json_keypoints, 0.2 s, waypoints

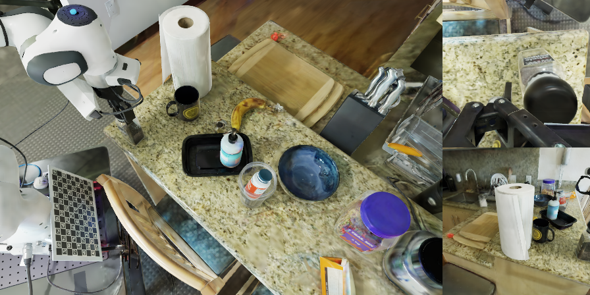R 327 172 149, -4 0 -100, -47 88 2, 76. Camera 460 -380 887, 15 44 -89, 96 -27 2
{"arm": {"points": [331.1, 171.4, 269.1, 349.2, 129.0, 148.3, 304.1, 214.0, 150.0]}}

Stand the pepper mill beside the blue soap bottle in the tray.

{"arm": {"points": [331.4, 172.1, 262.7, 344.1, 146.0, 142.7, 316.9, 197.5, 142.7]}}
